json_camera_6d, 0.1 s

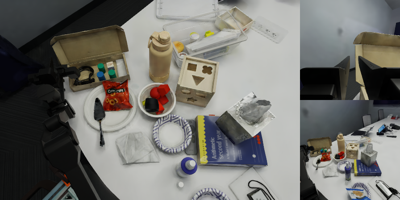R -393 -166 787, -18 -96 23, 98 -18 2, 17. Camera 761, 0 -43 -90
{"arm": {"position": [-0.393, -0.166, 0.787], "rotation": [-0.021, -0.235, -0.972, 0.983, -0.181, 0.023], "gripper": 0.017}}

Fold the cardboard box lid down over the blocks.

{"arm": {"position": [-0.391, -0.164, 0.773], "rotation": [-0.059, -0.231, -0.971, 0.983, -0.180, -0.017], "gripper": 0.027}}
